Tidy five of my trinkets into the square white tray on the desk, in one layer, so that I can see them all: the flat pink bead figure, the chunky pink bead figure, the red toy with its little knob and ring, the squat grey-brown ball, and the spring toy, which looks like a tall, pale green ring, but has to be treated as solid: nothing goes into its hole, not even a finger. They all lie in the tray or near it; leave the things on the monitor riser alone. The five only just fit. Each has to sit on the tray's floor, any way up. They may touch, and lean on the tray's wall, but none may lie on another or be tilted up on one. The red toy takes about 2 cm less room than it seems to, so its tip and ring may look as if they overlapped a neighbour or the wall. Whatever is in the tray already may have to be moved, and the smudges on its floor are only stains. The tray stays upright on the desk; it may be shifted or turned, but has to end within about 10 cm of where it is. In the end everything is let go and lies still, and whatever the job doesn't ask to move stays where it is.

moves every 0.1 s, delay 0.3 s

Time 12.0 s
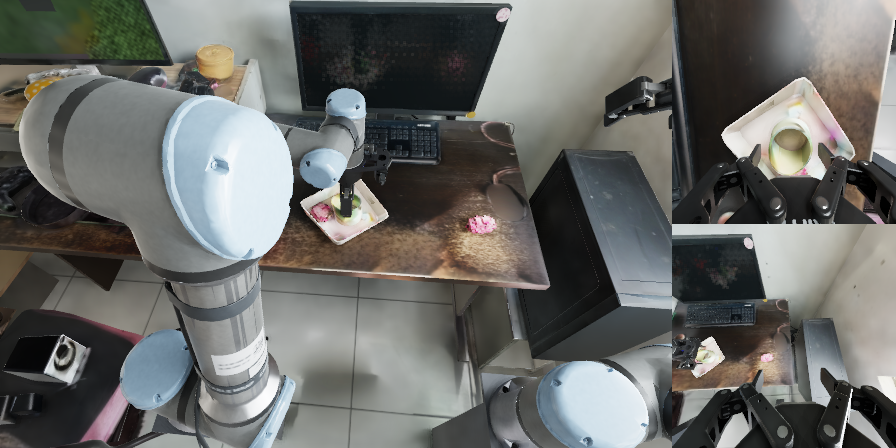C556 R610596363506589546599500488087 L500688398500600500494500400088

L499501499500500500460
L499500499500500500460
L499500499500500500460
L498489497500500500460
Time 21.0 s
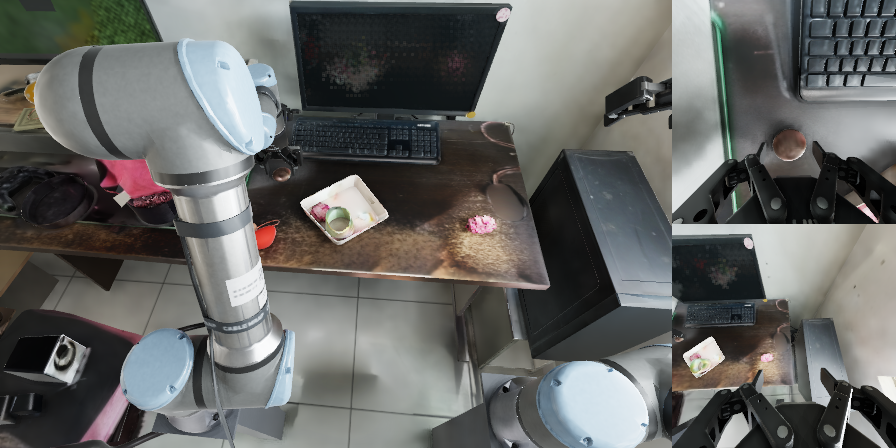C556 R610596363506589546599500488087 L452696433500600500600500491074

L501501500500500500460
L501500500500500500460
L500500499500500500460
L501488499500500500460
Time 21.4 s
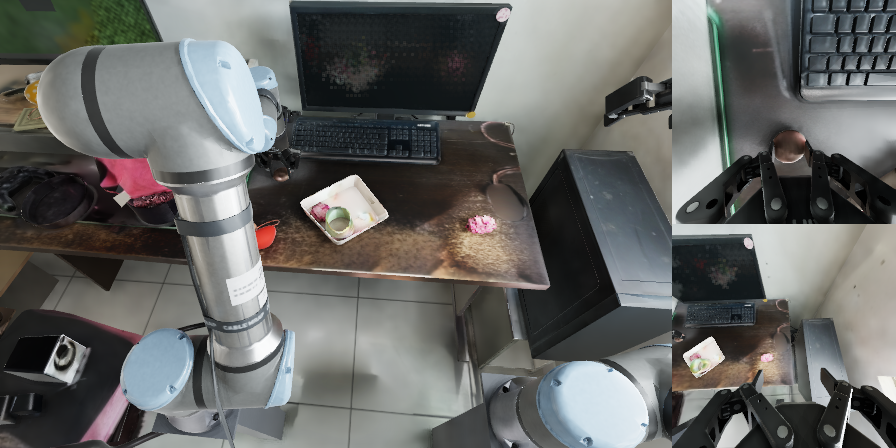C556 R610596363506589546599500488087 L452697433500600500600500491048

L502477499
L514458493500502500490
L525441490500505500490
L546444481500518500490
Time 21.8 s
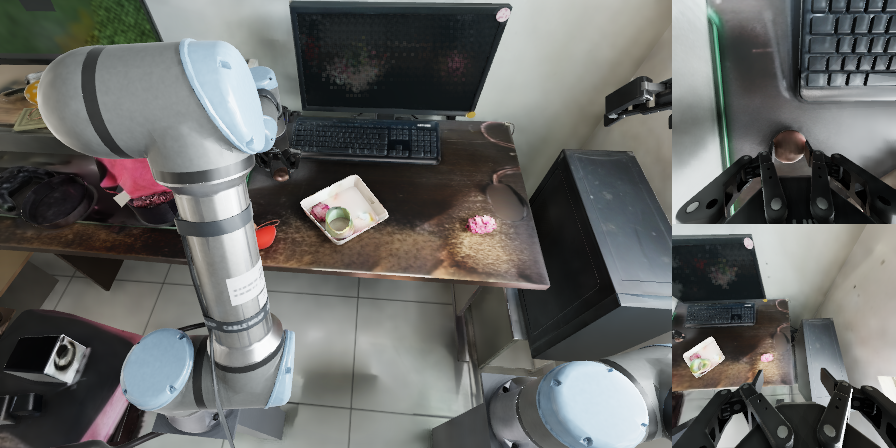C556 R610596363506589546599500488087 L452697433500600500600500491048

L564452473500532500490
L578467467500545500490
L588479463500554500490
L592488460501558500490
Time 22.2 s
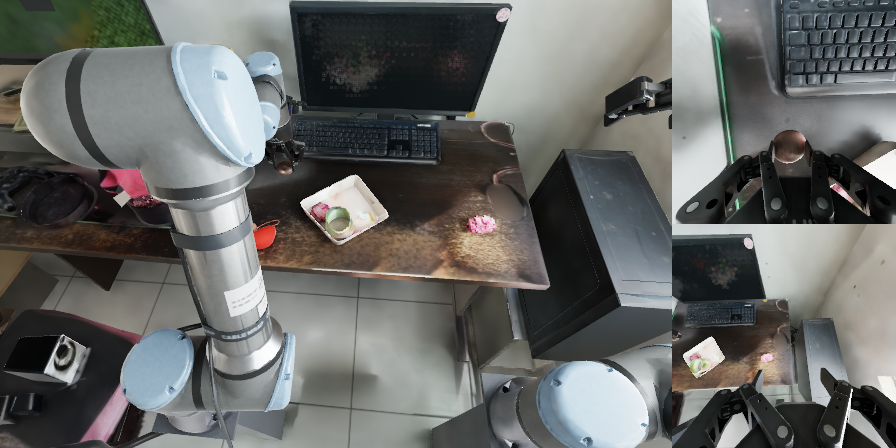C556 R610596363506589546599500488087 L458686430500600500599500485048

L594493459500560500490
L588496460500553500490
L582496463500545500490
L565496471500533500490
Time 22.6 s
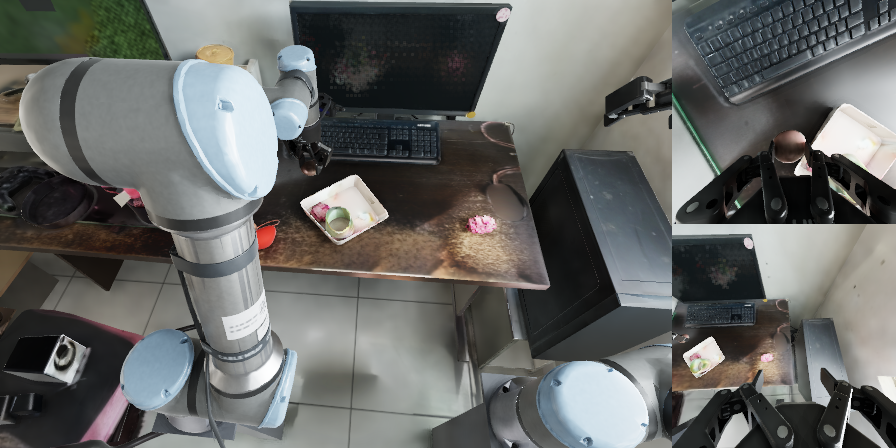C556 R610596363506589546599500488087 L478680422500600500585500447048

L551497478500523500490
L533498486500514500490
L520498492500508500490
L510498496500504500490
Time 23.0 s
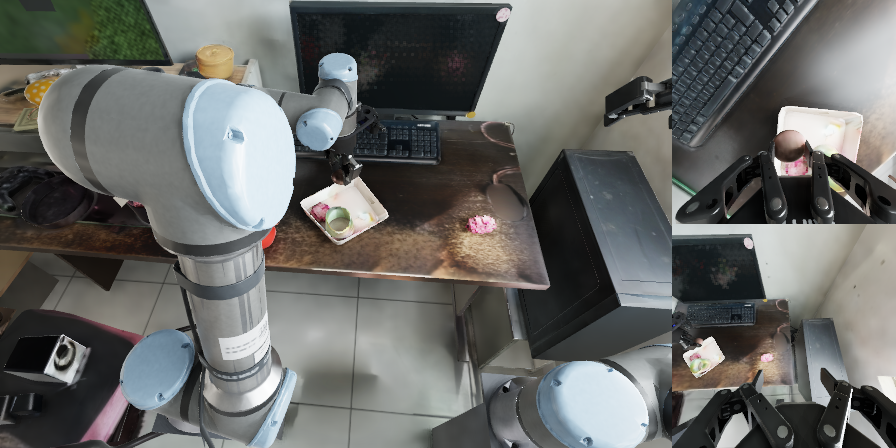C556 R610596363506589546599500488087 L498680413500600500558500418048

L505498499
L502498500
L501498500
hold
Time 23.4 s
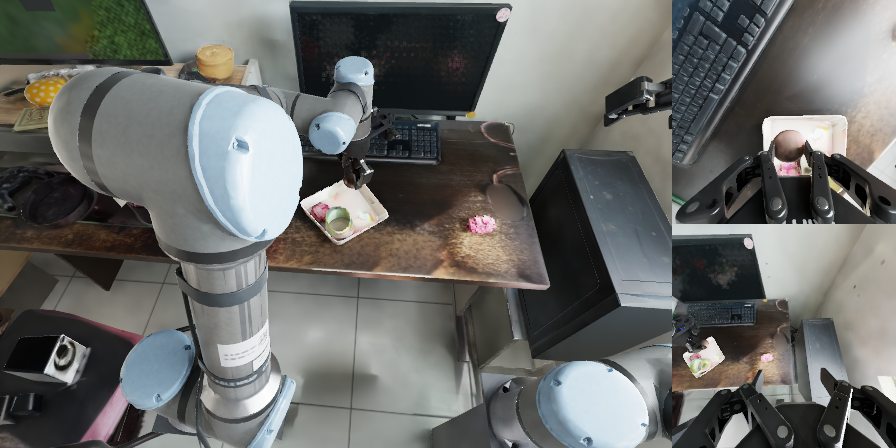C556 R610596363506589546599500488087 L504680410500600499550500413048

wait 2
L499508501
L499518501
L499529501
L499540500
L499539500
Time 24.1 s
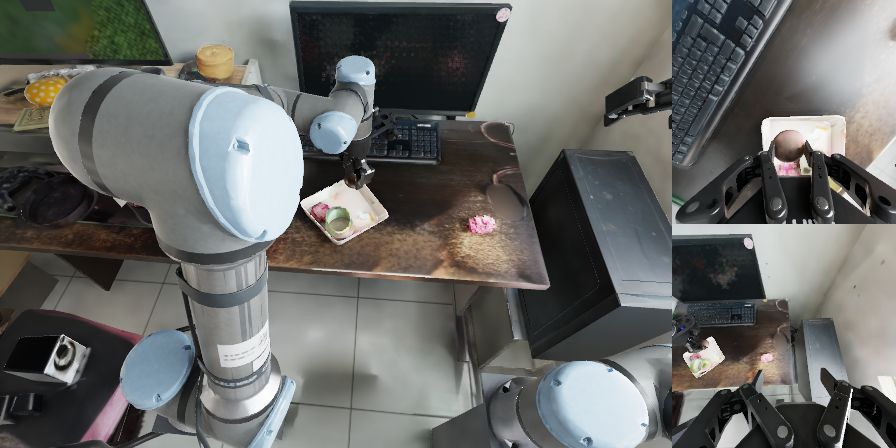C556 R610596363506589546599500488087 L505680410500600500549500413048

L499536499
L499530499
L499526499
L499519499
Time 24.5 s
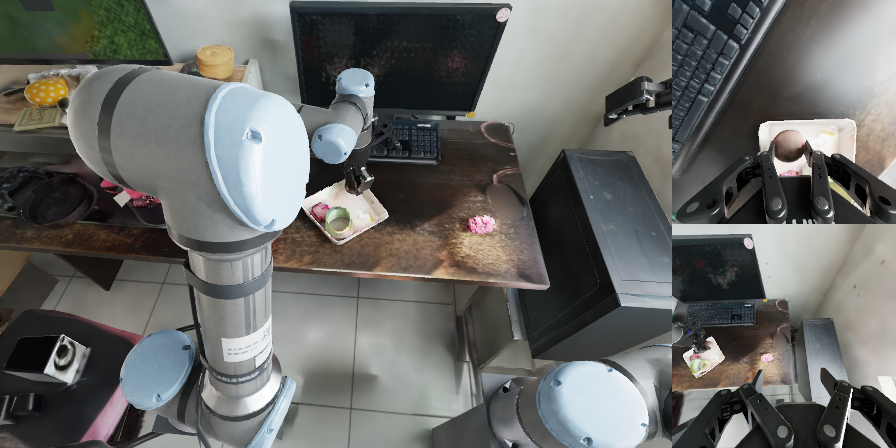C556 R610596363506589546599500488087 L505687411500600500549500413048

L499513499
L499508500
L499505500
L499503500
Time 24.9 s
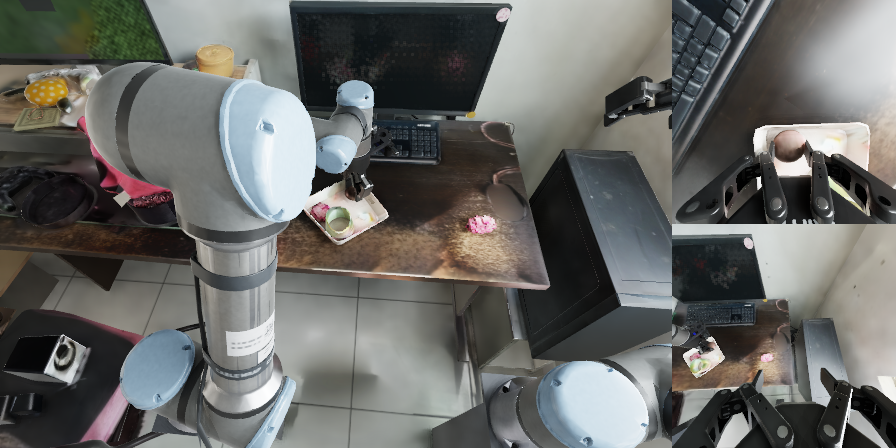C556 R610596363506589546599500488087 L505693410500600500549500413048

hold
hold
hold
hold
